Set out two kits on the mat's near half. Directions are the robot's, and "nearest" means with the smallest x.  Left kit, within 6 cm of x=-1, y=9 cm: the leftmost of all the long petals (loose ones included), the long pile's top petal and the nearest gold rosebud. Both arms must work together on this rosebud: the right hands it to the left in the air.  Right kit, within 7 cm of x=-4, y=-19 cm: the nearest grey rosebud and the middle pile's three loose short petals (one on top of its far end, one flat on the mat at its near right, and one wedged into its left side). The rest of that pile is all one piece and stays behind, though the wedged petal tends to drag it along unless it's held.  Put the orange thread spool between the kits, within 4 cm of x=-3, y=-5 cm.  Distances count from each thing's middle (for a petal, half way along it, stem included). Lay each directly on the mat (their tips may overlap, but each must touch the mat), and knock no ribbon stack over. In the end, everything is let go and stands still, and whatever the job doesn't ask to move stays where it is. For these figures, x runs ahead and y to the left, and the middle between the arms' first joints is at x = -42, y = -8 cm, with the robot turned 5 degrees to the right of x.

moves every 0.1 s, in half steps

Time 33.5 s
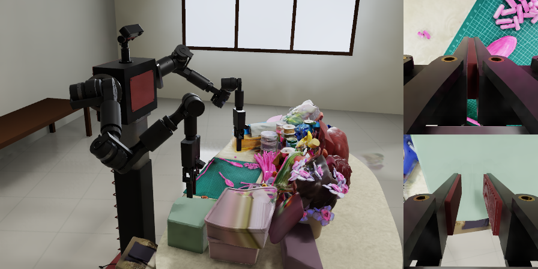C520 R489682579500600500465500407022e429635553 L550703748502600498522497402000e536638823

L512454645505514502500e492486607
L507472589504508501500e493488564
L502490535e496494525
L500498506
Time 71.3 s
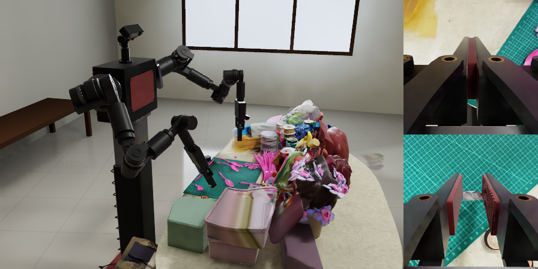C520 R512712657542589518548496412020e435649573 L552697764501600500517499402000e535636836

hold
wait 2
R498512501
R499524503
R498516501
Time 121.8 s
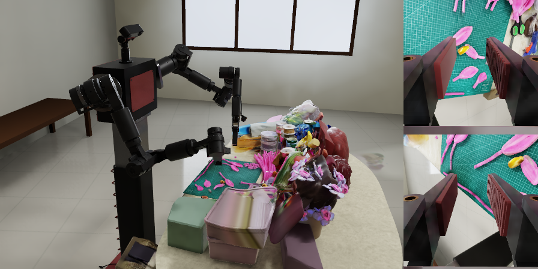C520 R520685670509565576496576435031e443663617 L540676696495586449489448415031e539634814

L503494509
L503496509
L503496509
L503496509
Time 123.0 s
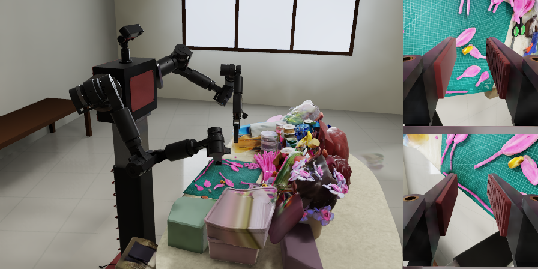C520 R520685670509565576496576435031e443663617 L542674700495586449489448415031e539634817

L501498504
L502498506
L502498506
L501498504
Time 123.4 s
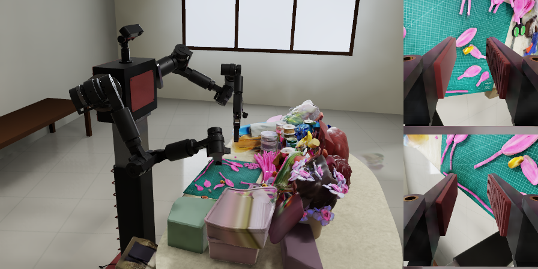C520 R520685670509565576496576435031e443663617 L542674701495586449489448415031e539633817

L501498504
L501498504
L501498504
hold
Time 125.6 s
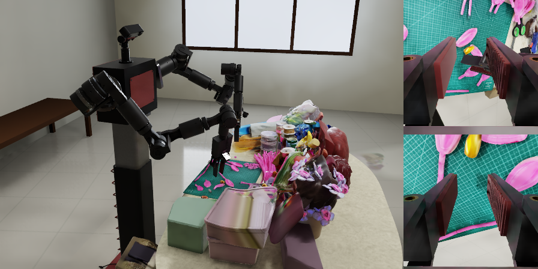C520 R520711683493596526420510441031e454650640 L542673702495586449489448415031e539633818

R509510497467526502500e509476535
R512504493471522498500e507478531
R512498493475520494500e505482526
R511496494479516495500e503484520
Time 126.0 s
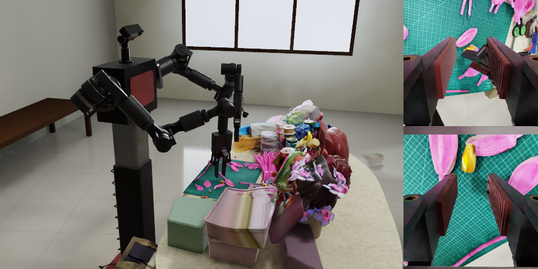C520 R522712682497600506411500455031e455646646 L542673702495586449489448415031e539633818

R509496495485510495500e504488516
R507498495490506497500e501494508
R502498499e501496504
hold
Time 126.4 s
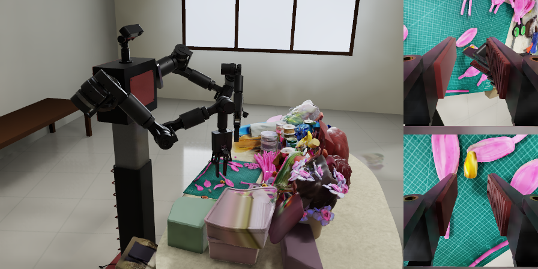C520 R523711681499600500409499458031e455644648 L542673702495586449489448415031e539633818

hold
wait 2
R500504500500500500495
R498508501500500500495
R498508501500500500492
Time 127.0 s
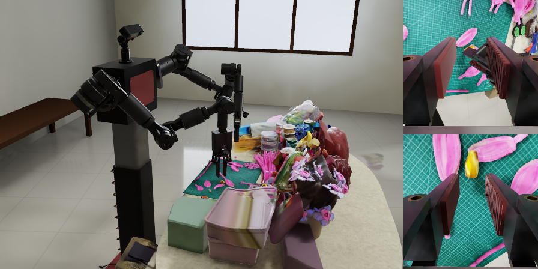C520 R523712681499600500409499458026e456644647 L542673702495586449489448415031e539633818

R498508501500500500494e511502466
R498508501e515502458
R498506494
R499504498
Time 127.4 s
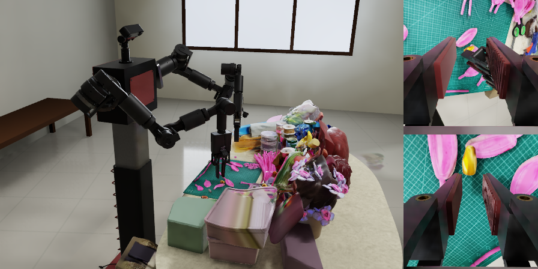C520 R522713682499600500409499458021e457644643 L542673702495586449489448415031e539633818

R499504498
R499504498e509498473
R500506500e512496470
R501506496
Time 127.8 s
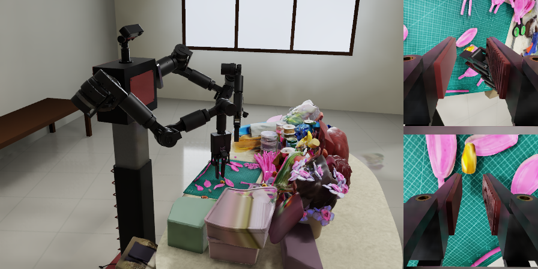C520 R522714682499600500409499458021e458644640 L542673702495586449489448415031e539633818

R499504498
R499504498
R500504500e508498480
R502504499e509496478
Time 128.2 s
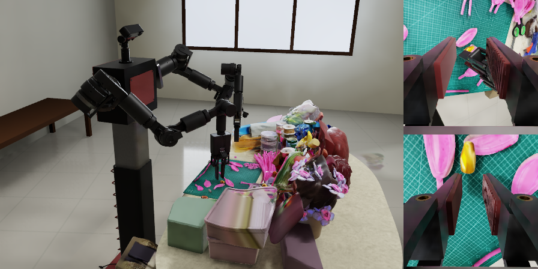C520 R521715683499600500409499458021e459644638 L542673702495586449489448415031e539633818

R502506495
R502506499
R500502500
Re503498486
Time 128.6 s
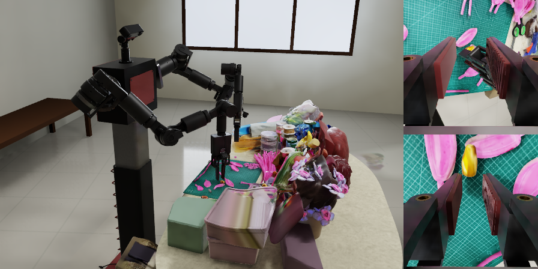C520 R522716682499600500409499458021e460643637 L542673702495586449489448415031e539633818

Re504498488
hold
hold
hold
R501506497
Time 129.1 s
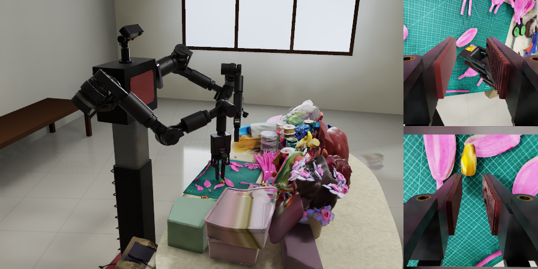C520 R522716682499600500409499458021e460643636 L542673702495586449489448415031e539633818

R504510494
R504510494
R503512497
R501512497e505498483
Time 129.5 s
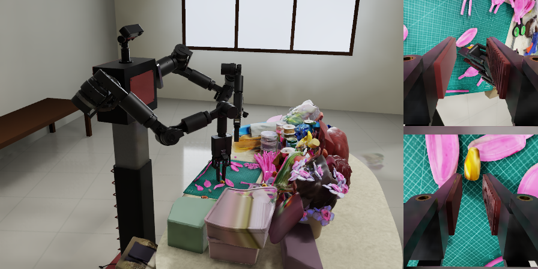C520 R523718682499600500409499458021e460643636 L542673702495586449489448415031e539633818

R501512497e506498481
R501508497500500500495
R500502500500500500495
R500500500500500500495
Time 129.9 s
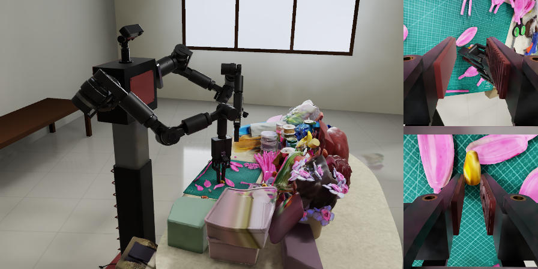C520 R523720681499600500409499458016e461643634 L542673702495586449489448415031e539633818

R500500500500500500495
R500500500500500500495
R500500500500500500495
R500500500500500500495
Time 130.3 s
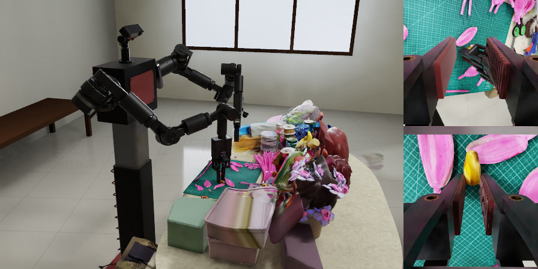C520 R523720681499600500409499458014e461643634 L542673702495586449489448415031e539633818

R500500500500500500495
R499488498500500500508
R500476500
R500478500
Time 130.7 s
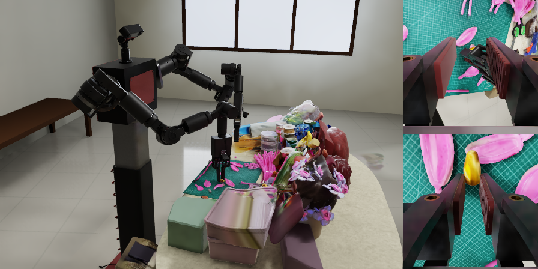C520 R522717681499600500409499458014e461642634 L542673702495586449489448415031e539633818

R500478500
R500474500
R503472501
R503472501e513484489
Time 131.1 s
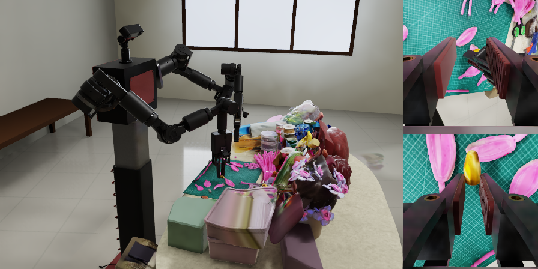C520 R522712681499600500409499458014e462640633 L542673702495586449489448415031e539633818

R503470501e514484486
R501480497
R500492500
hold
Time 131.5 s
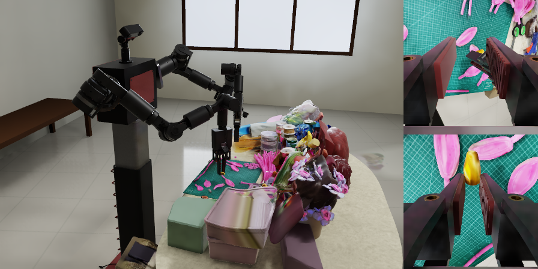C520 R523708681499600500409500458014e464638632 L542673702495586449489448415031e539633818

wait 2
R498500501502498499500e499502498
R496502506507494502500e495508493
R491504512512488504500e495510491
R488504515517482505500e493516486
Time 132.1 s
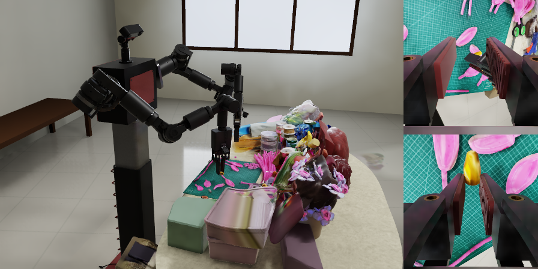C520 R521709683497600506413501451014e463640631 L542673702495586449489448415031e539633818

R486502520523478504500e489522481
R486500520529474504500e485526476
R488496519532472501500e482530473
R493490515535472498500e478532470
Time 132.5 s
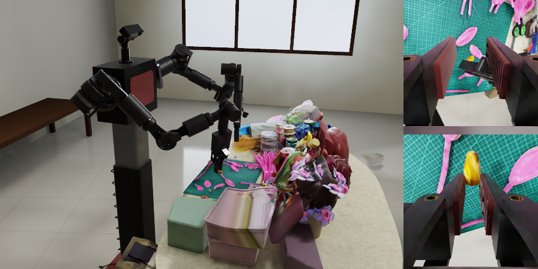C520 R519708687493597523423509437014e461644627 L542673702495586449489448415031e539633818

R495484510538470493500e476534468
R499478504538472488500e473534465
R505474496537472484500e473534465
R510470488537474478500e471532466
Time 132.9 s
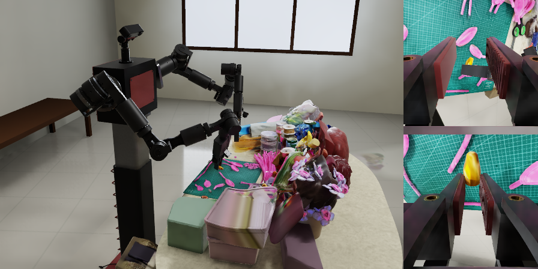C520 R519703689493586551445539426014e455652619 L542673702495586449489448415031e539633818

R513468483534478475500e468532465
R514466474530480472500e468530465
R514466469527482469500e469526467
R515468465523484470500e470524470
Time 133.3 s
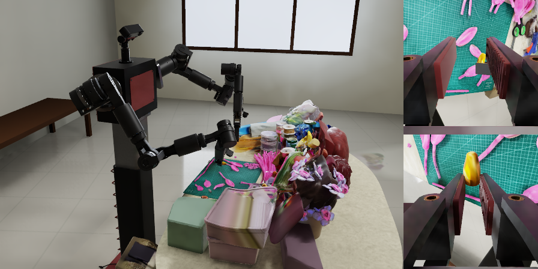C520 R522695684501574568469565430014e449658612 L542673702495586449489448415031e539633818

R513470465518486472500e473518474
R511472466514490474500e477516477
R508478469511492479500e478514480
R504484477507496485500e484510486
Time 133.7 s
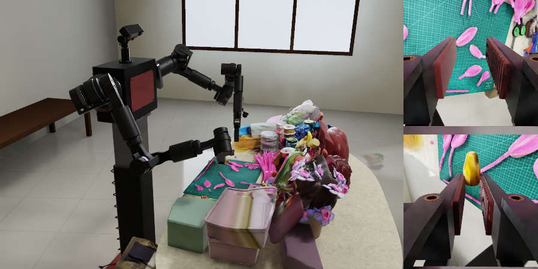C520 R524690678507566575487575435014e444661608 L542673702495586449489448415031e539633818

R503490486505498490500e488508491
R501496496e494504496
hold
hold
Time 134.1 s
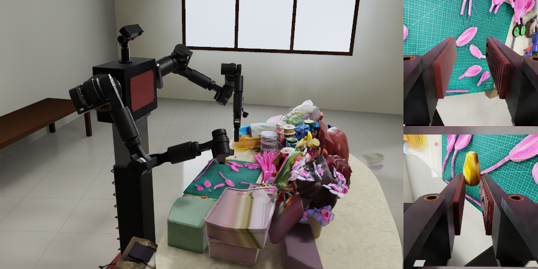C520 R525689677509564576490577437014e443661607 L542673702495586449489448415031e539633816

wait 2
L484516450499500503500e498502460
L451546358e493500388
L436552342502502499500e487494371
L462524418e491494429
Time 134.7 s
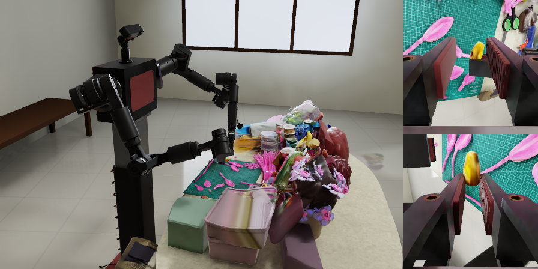C520 R525689677509564576490577436014e443661607 L533682680493586449489449415031e538633801

L491506480
hold
hold
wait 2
L497518491e495508498
